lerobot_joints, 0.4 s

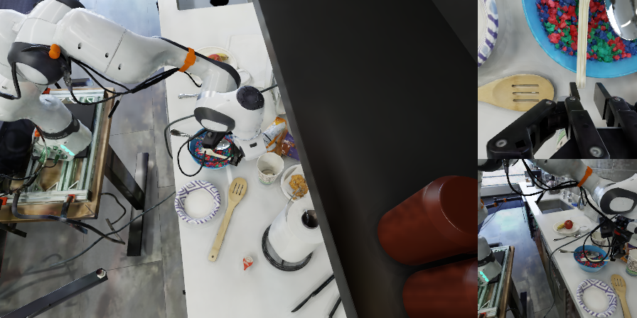R joints -22 31 6 -94 -2 121 9, 636 -183 89, -8 5 -100, 42 91 1, 23. Camera 600 -656 1010, 4 45 -89, 100 -6 1
{"j1.pos": -21.9, "j2.pos": 31.1, "j3.pos": 6.4, "j4.pos": -93.8, "j5.pos": -2.3, "j6.pos": 120.6, "j7.pos": 9.2, "grip.pos": 26}

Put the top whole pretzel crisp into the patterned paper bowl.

{"j1.pos": -21.2, "j2.pos": 26.5, "j3.pos": 4.6, "j4.pos": -87.9, "j5.pos": 1.6, "j6.pos": 113.2, "j7.pos": 24.7, "grip.pos": 53}
